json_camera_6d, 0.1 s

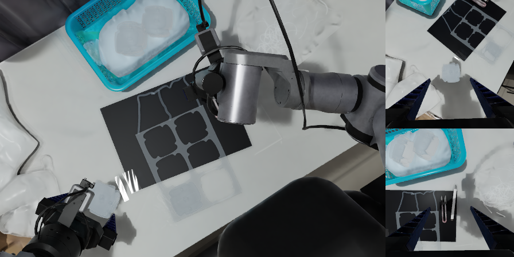R 52 -116 1172, -14 -21 97, 92 -40 4, 102. L -218 166 1141, 22 -36 91, 90 44 -4, 103. Camera 1243, 0 -9 -100
{"right": {"position": [0.052, -0.116, 1.172], "rotation": [-0.379, -0.892, -0.247, 0.915, -0.401, 0.043], "gripper": 0.102}, "left": {"position": [-0.218, 0.166, 1.141], "rotation": [0.380, -0.824, -0.421, 0.898, 0.437, -0.044], "gripper": 0.103}}

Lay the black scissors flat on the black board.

{"right": {"position": [0.054, -0.116, 1.173], "rotation": [-0.374, -0.896, -0.238, 0.918, -0.394, 0.041], "gripper": 0.103}, "left": {"position": [-0.218, 0.166, 1.141], "rotation": [0.381, -0.823, -0.421, 0.898, 0.438, -0.043], "gripper": 0.103}}
